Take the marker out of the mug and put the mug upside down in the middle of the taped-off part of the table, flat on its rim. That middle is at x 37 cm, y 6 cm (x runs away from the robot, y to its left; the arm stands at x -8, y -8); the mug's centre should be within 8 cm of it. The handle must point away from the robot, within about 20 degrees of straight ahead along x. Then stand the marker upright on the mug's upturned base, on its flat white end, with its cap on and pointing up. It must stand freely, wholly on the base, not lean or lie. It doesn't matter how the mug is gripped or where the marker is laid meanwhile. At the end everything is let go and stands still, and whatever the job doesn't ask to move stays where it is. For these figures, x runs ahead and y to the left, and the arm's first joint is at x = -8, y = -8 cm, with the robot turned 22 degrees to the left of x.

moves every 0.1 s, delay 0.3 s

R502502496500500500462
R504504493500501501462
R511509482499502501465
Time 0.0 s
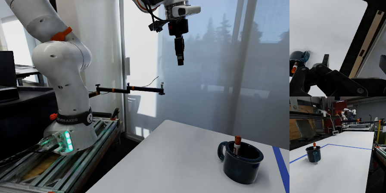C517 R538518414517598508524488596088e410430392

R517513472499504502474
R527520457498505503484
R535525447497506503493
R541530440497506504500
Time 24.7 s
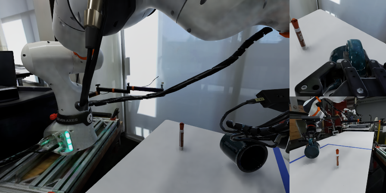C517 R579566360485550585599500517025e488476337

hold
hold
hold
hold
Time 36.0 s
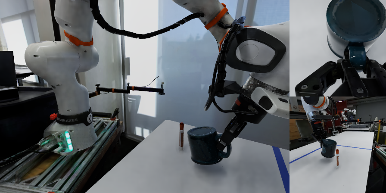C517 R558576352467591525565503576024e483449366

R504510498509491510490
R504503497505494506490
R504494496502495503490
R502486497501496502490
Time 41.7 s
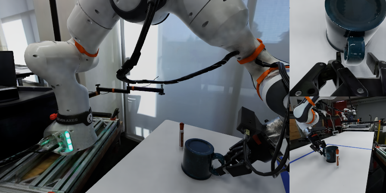C517 R560589350448579533553500585050e498469359

R467443545486513481500
R450457561484514481500
R438469571483514481500
R430480574483515481500
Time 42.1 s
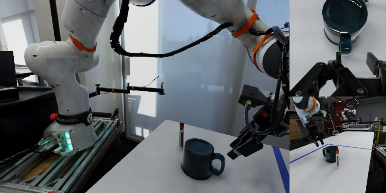C517 R565572351464589527559500581050e487454365

R424487573483515481500
R430492562484514482500
R437494550485512484500
R451496532488510487500
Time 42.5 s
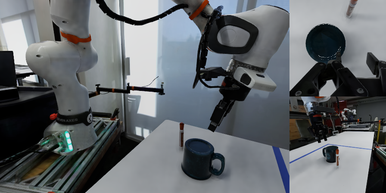C517 R554564372483597514567501574050e466436378

R463498518491508490500
R476499506494506493500
R484499499496505495500
R490500497497504496500
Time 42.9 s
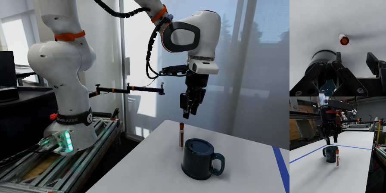C517 R540563387495600504573501568050e448429387

R492500497498503496500
R493500498498503497500
R493500498498503497500
R493500498498502497500
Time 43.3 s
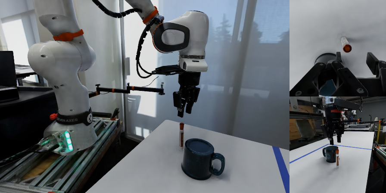C517 R538563387497600502574501567050e443428389

R495499499
R497499499
R499499498
R501500498
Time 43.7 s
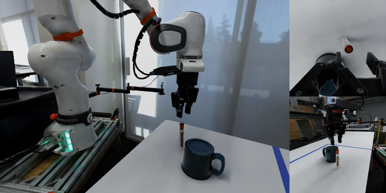C517 R537563387500600501576500565050e441428389

R502501499
R502501500
R502501501
R502501501
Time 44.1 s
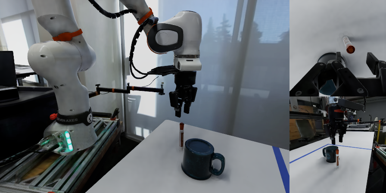C517 R536562387500600500576500565050e440427390

R502501501
R502501500
R502501500
R502501500
R502501500
R502501500
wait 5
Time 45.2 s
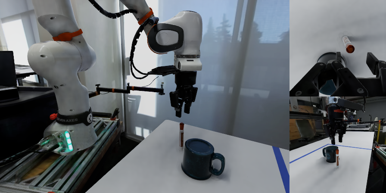C517 R536563387500600500576500565050e440427390

hold
hold
hold
R499504499
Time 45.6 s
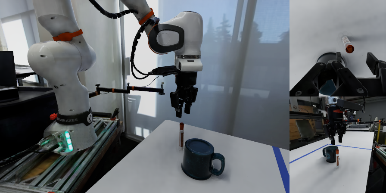C517 R536563387500600500576500565050e441428389

R499509499
R498522498
R499534498
R498544499
R498549500
R498541501
R499531502
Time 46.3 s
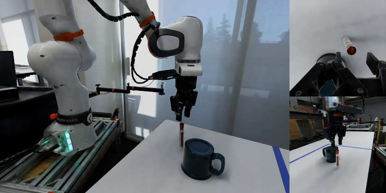C517 R536569386500600500575500566050e446429388

R499518501
R500507501
hold
hold
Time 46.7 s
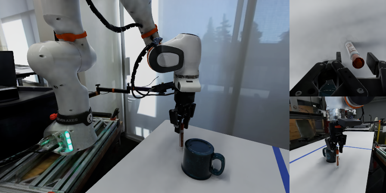C517 R536580386499600501574500567050e455430385

hold
hold
hold
hold
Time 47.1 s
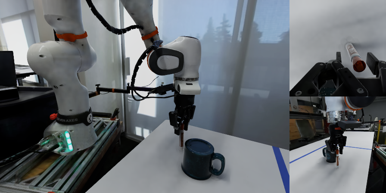C517 R536581386499600501575500567050e457431385

hold
R498500500500500500460
R498500500500500500460
R498500500500500500460
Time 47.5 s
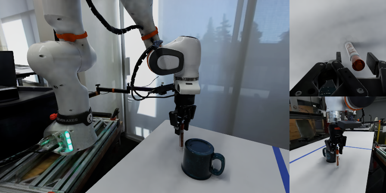C517 R536581386500600500576500565050e457431385

R498500500500500500462
R499500500500500500471
R499499500500500500481
R499499500500500500482
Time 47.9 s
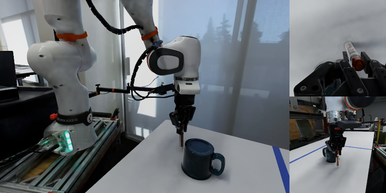C517 R536581386500600501576500565019e457431385

R499499500500500500482
R499499500500500500482
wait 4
R500494501
R500489501
R501474499
R500460499
R500441495
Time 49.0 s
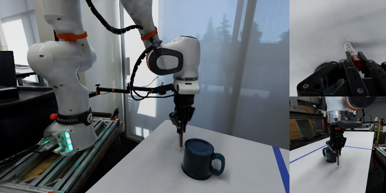C517 R536580386500600500576499565018e455430386

R502426492
R506427478
R510434465
R514458451
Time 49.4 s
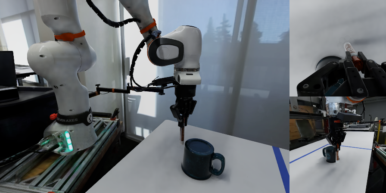C517 R537568384500600499577500564018e446428388

R518480442502498502490
R517502447502498503490
R516516456502498504490
R514522472501498504490
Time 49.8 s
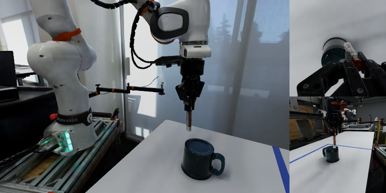C517 R540551372503600499577498564018e436427389

R513522483501497503490
R512516490500497502490
R511510492500497502490
R510506493
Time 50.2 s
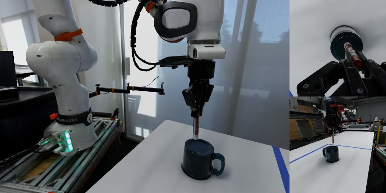C517 R541553363501600500577499563018e440427386

R509504493
R508504493
R508504493
R507504494
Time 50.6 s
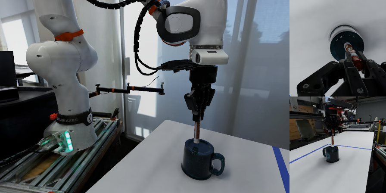C517 R542555362500600500577499564018e443428385

R505504497
R502502499
hold
R499499502
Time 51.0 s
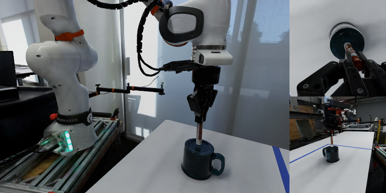C517 R544556360500600500576500565018e445428384

R498498502
R497498502
R497498501
R497498500
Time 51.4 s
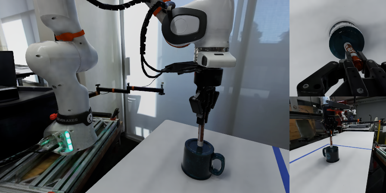C517 R545557360500600500576500566018e447428384

R498498500
R498498500
R498498500
R499498500
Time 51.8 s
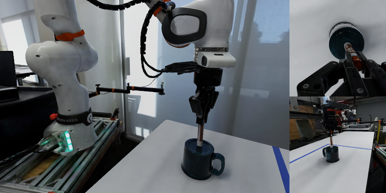C517 R544557360499600501576500566018e447428384

R499498500
R499499501
hold
hold
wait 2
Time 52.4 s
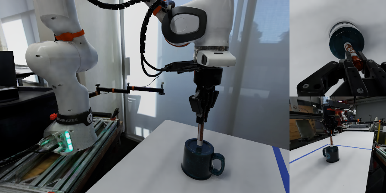C517 R545556360499600500576500566018e446428384

R499502501
R499503501
R499505501
R500507500
R502507500
R503507500
R504506499
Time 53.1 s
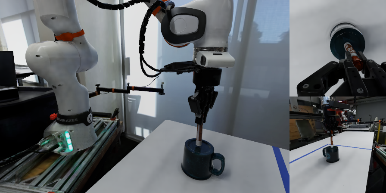C517 R543557361498600501576501566018e446428384

R505505499
R506505499500501498532
R506505499500501498532
R506505499500501498532
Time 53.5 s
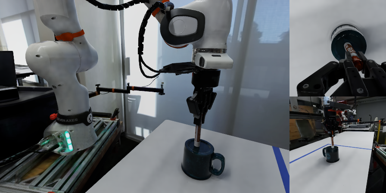C517 R543558361498600501576501566018e446428384

R505505499500500499523
R504504500500500499514
R503503500500500500506
R502502500
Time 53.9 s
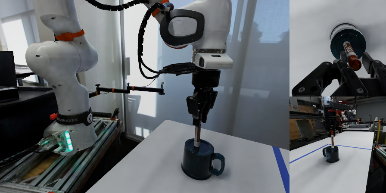C517 R543558361499600500576500565044e446428384

hold
hold
R502499500
R502499500
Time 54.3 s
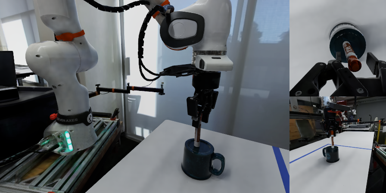C517 R544559361499600501576500565050e447429384

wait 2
R500496500
R500492500
R499480500
R497469501
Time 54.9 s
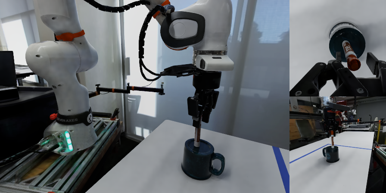C517 R544559360500600500576500565050e447429383

R495454501
R493442502
R492441502
R491444503
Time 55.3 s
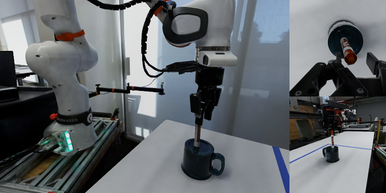C517 R546554360500600500576500565050e445428384

R491458504
R491470504
R491483504
R492491504
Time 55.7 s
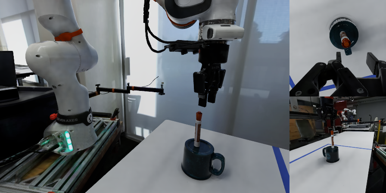C517 R546538359500600499576501565050e439427387

R492495504
R492496504
R492496504
R493496504
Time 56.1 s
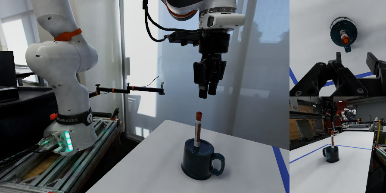C517 R546535359500600499576501565050e436427388

R494495504
R495496504
R497497503
R498499502
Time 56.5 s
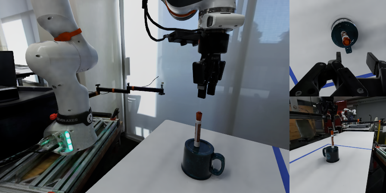C517 R545535360499600499576501565050e436427388

hold
R499502500
R499502500
hold
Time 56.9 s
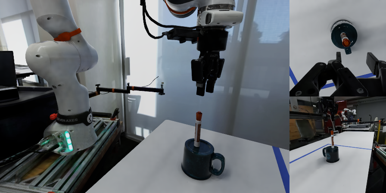C517 R544533360499600500576501565050e435427388

hold
hold
hold
hold
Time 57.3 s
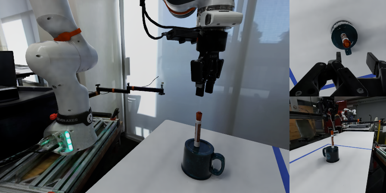C517 R544534360499600501576500565050e435427388

hold
hold
hold
hold
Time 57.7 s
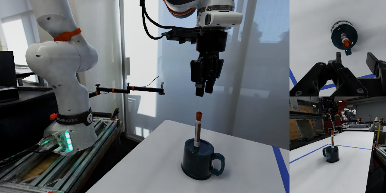C517 R544534361499600501576501565050e435427388

hold
hold
hold
hold
